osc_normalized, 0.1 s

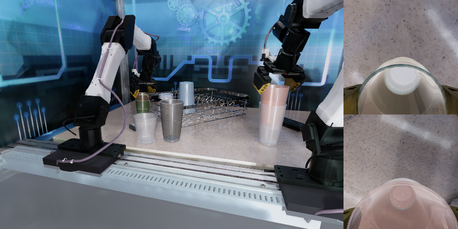R 259 -217 181, 38 18 -91, 43 -90 0, 81. L 468 346 98, 15 28 -95, 79 -61 -6, 71. Camera -508 -101 294, 92 28 -27, 29 -96 0

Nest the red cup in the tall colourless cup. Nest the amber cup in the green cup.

[-0.004, -0.002, -0.003, -0.005, 0.018, -0.001, 0.14, -0.026, -0.008, -0.019, -0.006, 0.047, -0.008, 0.34]
